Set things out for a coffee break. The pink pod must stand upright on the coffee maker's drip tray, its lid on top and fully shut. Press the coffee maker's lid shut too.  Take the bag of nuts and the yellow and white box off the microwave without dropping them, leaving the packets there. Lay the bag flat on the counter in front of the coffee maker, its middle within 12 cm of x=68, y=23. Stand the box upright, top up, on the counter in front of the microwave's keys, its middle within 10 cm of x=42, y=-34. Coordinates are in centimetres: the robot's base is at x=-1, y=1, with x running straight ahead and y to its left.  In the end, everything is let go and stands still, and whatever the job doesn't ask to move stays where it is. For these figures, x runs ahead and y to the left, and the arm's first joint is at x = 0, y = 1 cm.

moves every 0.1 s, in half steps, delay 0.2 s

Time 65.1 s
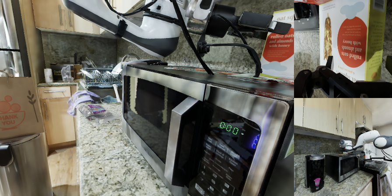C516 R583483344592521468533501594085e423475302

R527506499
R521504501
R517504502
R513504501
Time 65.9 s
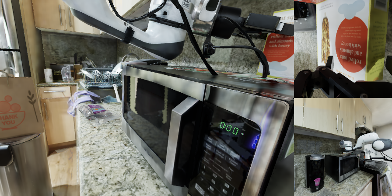C516 R586483343592521468533500594085e426479303

hold
hold
hold
hold
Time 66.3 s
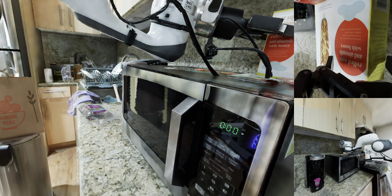C516 R587484343593521468532500595085e427481302

hold
hold
R498500499498502501460
R498500499498502501460
R498500499500502500460
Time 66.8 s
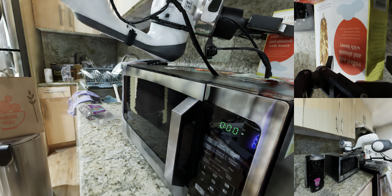C516 R587484343593521468532500595083e427481303

R498500499500502500460
R498500499500502500460
R499500498500502500460
R499500498500502500460
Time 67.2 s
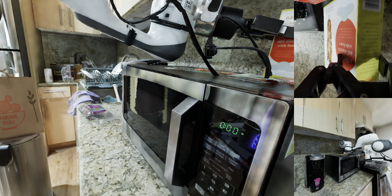C516 R587483343593521468532500595055e427481303

R499500498500502500460
R499500498500502500460
R499502498500502500460
R500502500500500500460
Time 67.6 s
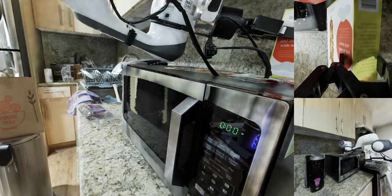C516 R587483343592521468533500594051e427481303

R500502500500500500460
hold
hold
hold
